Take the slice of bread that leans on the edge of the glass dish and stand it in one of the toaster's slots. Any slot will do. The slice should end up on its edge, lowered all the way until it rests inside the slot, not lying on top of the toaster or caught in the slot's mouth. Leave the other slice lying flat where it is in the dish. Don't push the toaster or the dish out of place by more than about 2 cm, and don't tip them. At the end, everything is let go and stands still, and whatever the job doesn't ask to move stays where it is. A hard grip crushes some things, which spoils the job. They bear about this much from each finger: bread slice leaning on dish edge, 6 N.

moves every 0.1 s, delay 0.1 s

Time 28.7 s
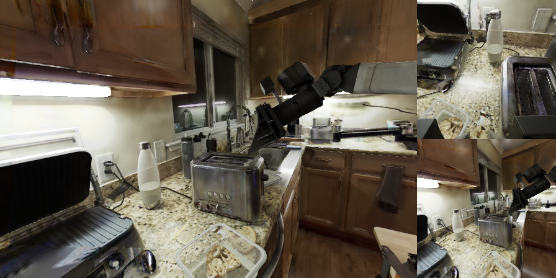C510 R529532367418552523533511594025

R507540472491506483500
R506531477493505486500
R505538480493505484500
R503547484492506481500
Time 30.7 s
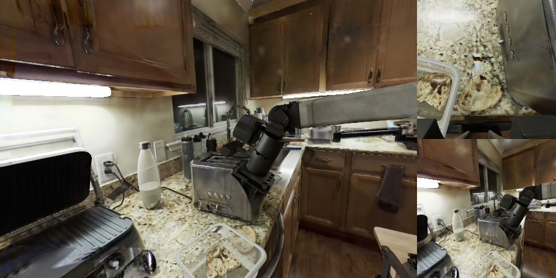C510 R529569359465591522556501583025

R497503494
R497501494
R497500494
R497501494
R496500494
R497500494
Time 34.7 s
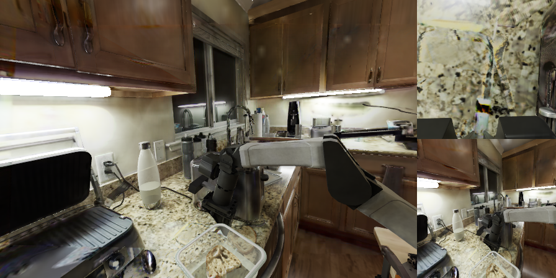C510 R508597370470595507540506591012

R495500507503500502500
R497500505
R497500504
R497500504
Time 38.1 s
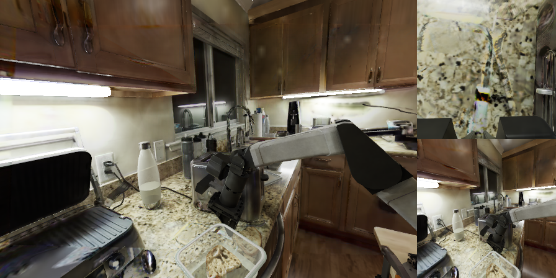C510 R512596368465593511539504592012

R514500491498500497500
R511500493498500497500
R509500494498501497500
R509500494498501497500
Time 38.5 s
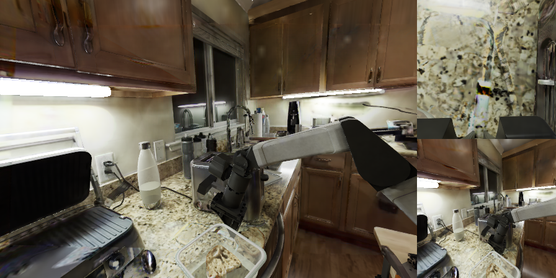C510 R514596367465593511539504592012

R509500494498501497500
R509499494498500497500
R508499494498500497500
R507499495
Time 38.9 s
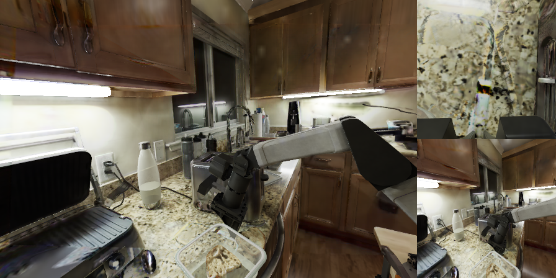C510 R514596367466593510539504592012

R506499496
R505499497
R503499498
R501499499
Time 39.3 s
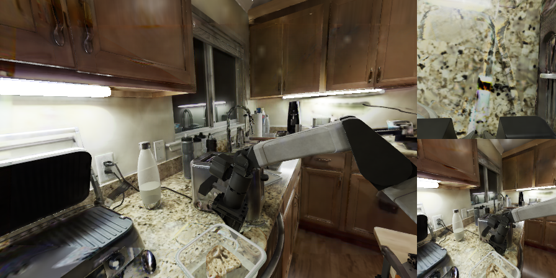C510 R516597366468594509539505592012

hold
hold
hold
R498499501
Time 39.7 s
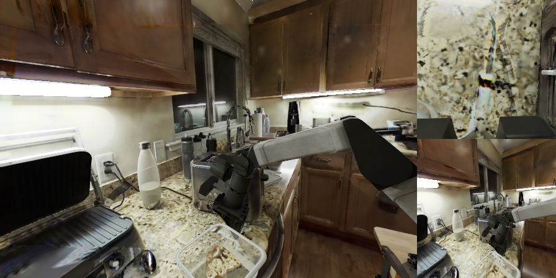C510 R516597366468594509539505592012

R498499501
R498499501
R499499501
hold
R498491501502501503500
R498482502503501504500
R502470500505498508500
R501459502507495513500
R503457502510490518500
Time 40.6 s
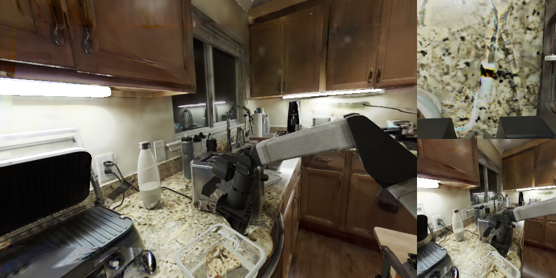C510 R521594362471595507539505592012

R500459506512485522500
R502470508513482524513
R502477510514481526513
R501484511515481525508
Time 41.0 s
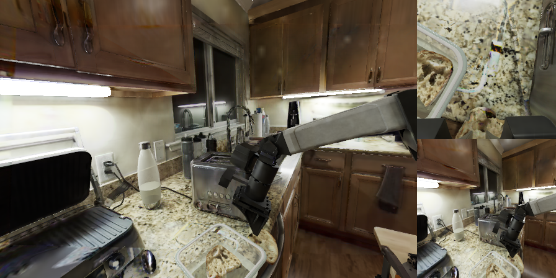C510 R532587357461592505528506596027

R497484514516483525500
R491483517516485524500
R486482519515487522500
R484483520515489520500
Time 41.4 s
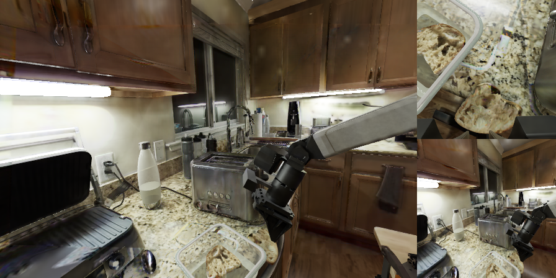C510 R540588354451587503516505599027

R483484519514491518500
R484485518513493516500
R485484519512494515500
R485484520512494515500
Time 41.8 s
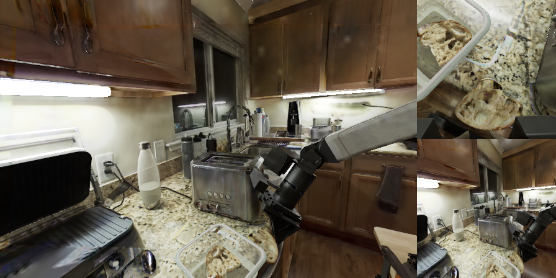C510 R542589354446584503511503599027

R486484519512495514500
R487485518512495514500
R484484518511495513500
R482483519511496513500
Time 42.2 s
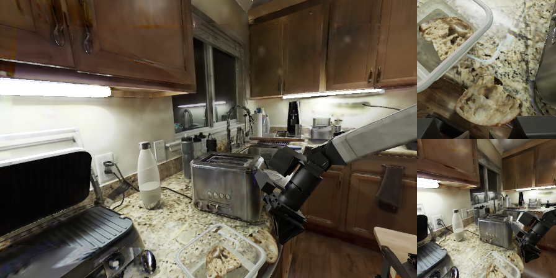C510 R544590354444583503508501600027

R480482520511497512500
R480483519510497512500
R481483519510497511500
R481483519510497511500
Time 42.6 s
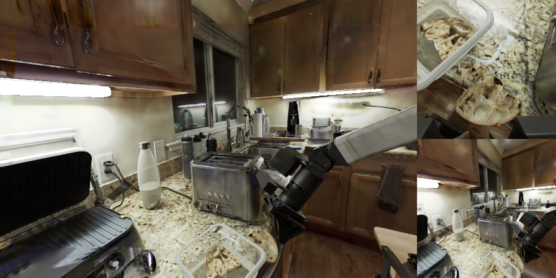C510 R543590354442582504507500600027

R483484517509498510500
R485486515508499508500
R488490511506499506500
R491493508504500504500
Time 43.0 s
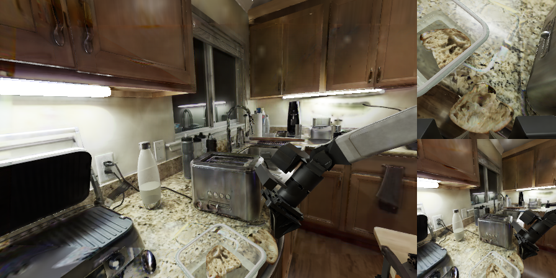C510 R541587357437577507505495600027

R494496505502500503500
R497497503
R499499501
hold
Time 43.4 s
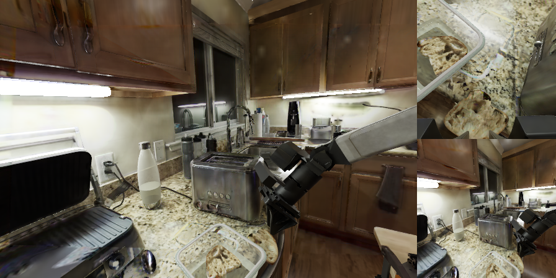C510 R539586359435575509505493600027

hold
hold
R502500499503497502519
R504500497506494505519
R507500495510490509511
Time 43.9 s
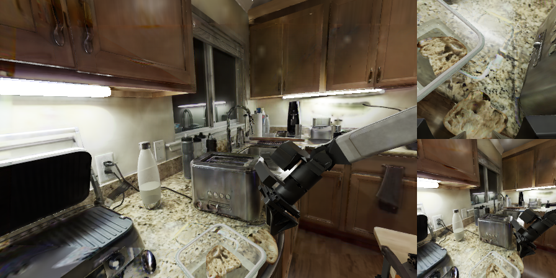C510 R539585359433574510504491599048

R509502492513488511500
R507502493516486512500
R503501494518485513500
R501499496519484513500
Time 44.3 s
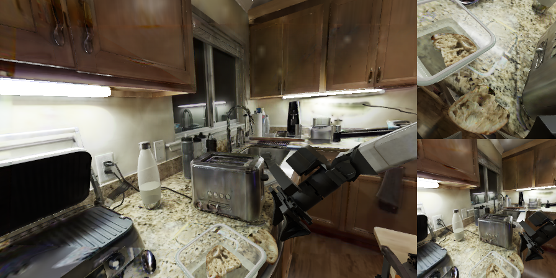C510 R543586356425565510494478597046

R500498497520484513500
R500499497521484513500
R500500496521484513500
R500501495522484512500
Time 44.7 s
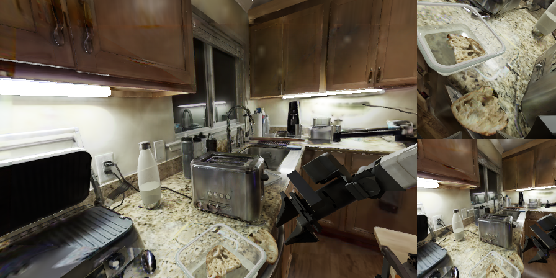C510 R545587354416554510485460591046

R500500495522484511500
R499499495523484511500
R499499495524485511500
R499501495524485511500
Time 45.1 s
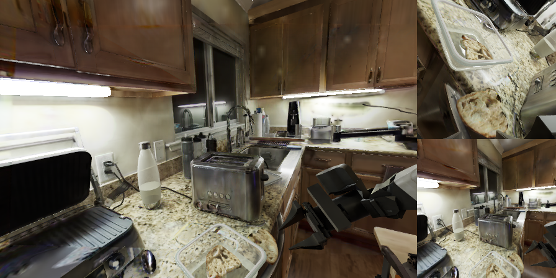C510 R546589353410544507478442578046

R499502494524485510500
R498504495523484510500
R498508494523484509500
R499510493522484508500
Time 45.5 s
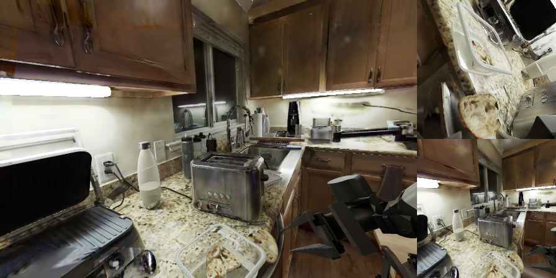C510 R547590352406534503475425560046

R499509491523484508500
R498508492524484509500
R497508492523485509500
R498505493518488507500
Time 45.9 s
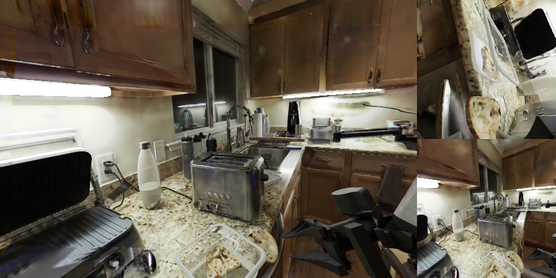C510 R547594350404528495473413541046

R497502493517489507500
R498502494517490508500
R499508493514491506500
R500508493513491506500
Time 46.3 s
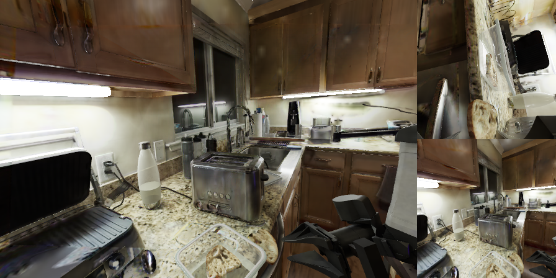C510 R546596350403522490476406525046

R499505493514491506500
R499504494511493505500
R499503496507496503500
R499500497504498502500
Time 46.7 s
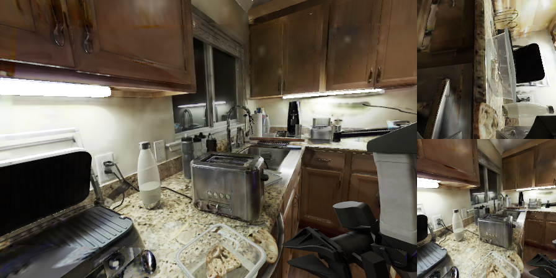C510 R546596349403519486479403513046

R500502498
R501505498
R501507497
R501507497
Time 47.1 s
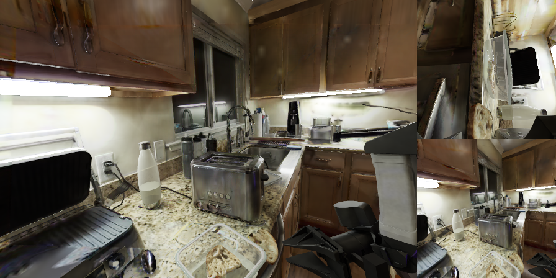C510 R545595349403518486481402510046

R501505498
R501503498
R500502499
R500502499
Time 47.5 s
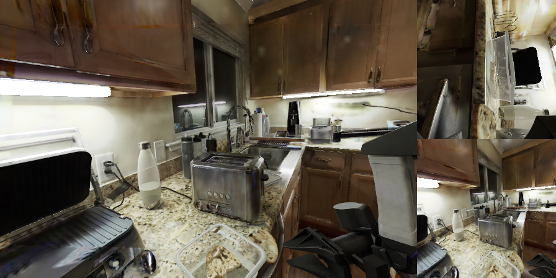C510 R546596349403518485480403511046

hold
hold
hold
R492503499501498500500
R485505499502497500500
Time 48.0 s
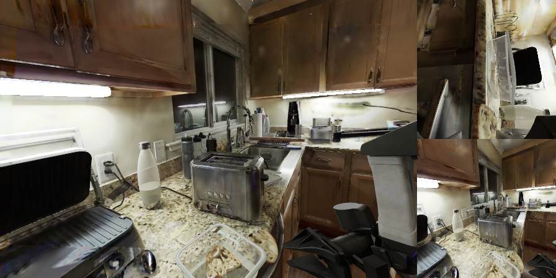C510 R546597348403518485480403511046

R485504501502497500500
R481499503504497501500
R482497506505498502500
R481499506504498502500
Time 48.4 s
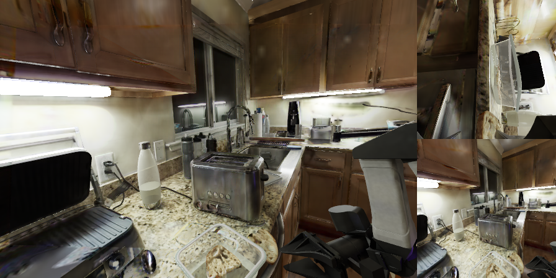C510 R542598347404518481480403510046

R484500506503499501500
R486498506503500501500
R486497506503501501500
R486499506503500501500
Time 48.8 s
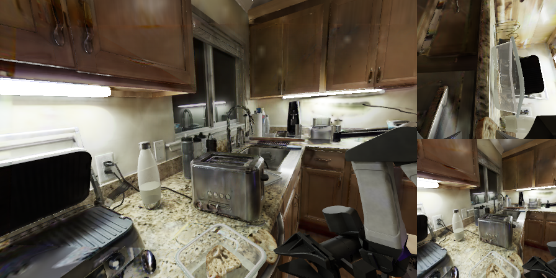C510 R539599347404518479481402507046

R488499506
R489498507
R489498506
R490499506
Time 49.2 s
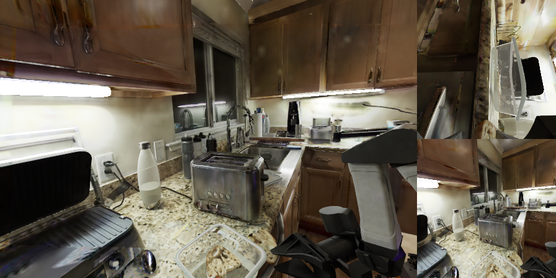C510 R537599347404517478481402505046

R492499506
R493499506
R494498506
R494498505
R494498505
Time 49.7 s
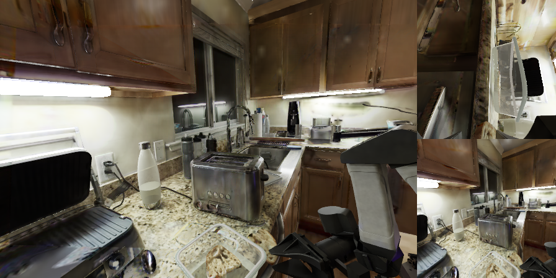C510 R536599348404517478481402505046

R495499504
R497499503
R499500502
hold
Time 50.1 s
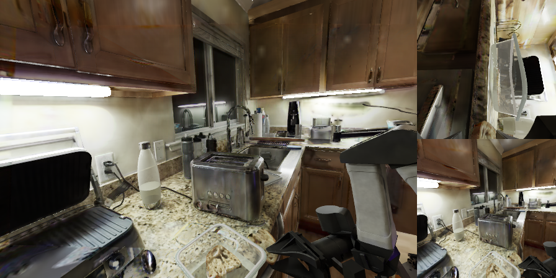C510 R535599349404518479481402505046

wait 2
R500496500
R500493500500499502500
R500490500499499503491
R500486500499499504491
R500484499499499504488
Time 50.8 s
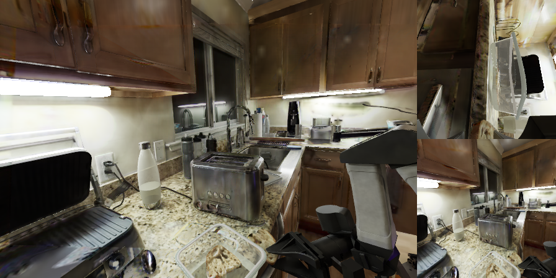C510 R534598349403516480482402507034

R500484499499499504493
R501484498499498504494
R501483498500498504505
R501485497501498504487
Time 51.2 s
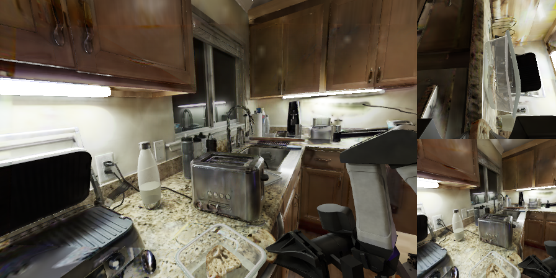C510 R534597349403515480483402509028

R501486497501498504487
R501488497502498503495
R502490496501498503500
R502491496501498502500
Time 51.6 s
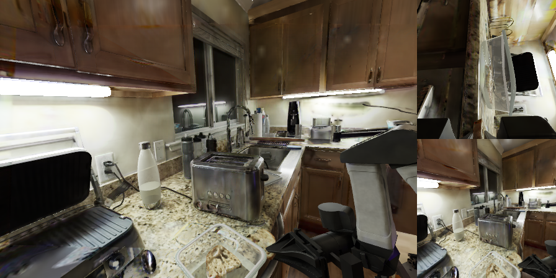C510 R534595350403513480485402509014

R502491496501498502500
R502493496
R502495497
R502498497
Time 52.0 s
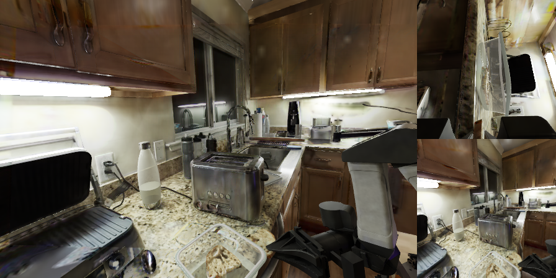C510 R534593349403512479487401508014

R502500498
hold
hold
hold
